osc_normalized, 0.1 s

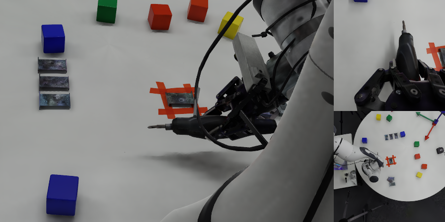R 416 -116 76, 7 56 -82, 99 -13 0, 43. Camera -121 205 701, 65 -27 -71, -19 -96 20

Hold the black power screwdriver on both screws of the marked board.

[0.067, 0.013, 0.037, -0.152, 0.014, 0.010, 0.92]
